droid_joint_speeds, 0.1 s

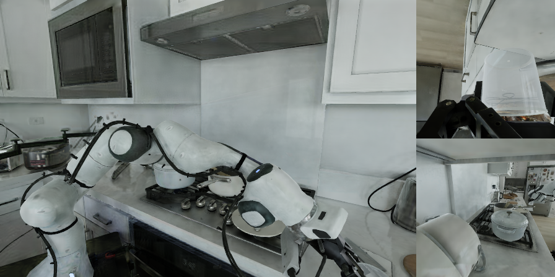R joints -25 45 -29 -80 47 166 -29, 579 -674 87, 46 -56 -69, 78 62 1, 66. Camera 69 -796 477, 54 83 -17, 84 -55 0

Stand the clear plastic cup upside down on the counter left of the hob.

[0.00, 0.00, 0.00, 0.00, 0.00, 0.00, 0.00, 0.24]
